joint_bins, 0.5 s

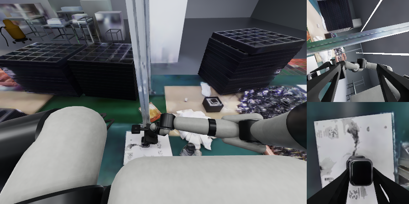R joints -30 21 -75 -105 6 55 -26, 346 104 50, 0 41 -91, 100 0 0, 43. L joints -5 85 -37 -93 104 31 -89, 379 279 219, 40 -87 27, -24 18 95, 70. Torso joints 709. Base. Camera 65 60 651, 70 0 -72, -1 -100 -1

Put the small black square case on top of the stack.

129 128 127 129 128 127 128 0 128 128 128 128 128 128 128 203 128 128 128 128
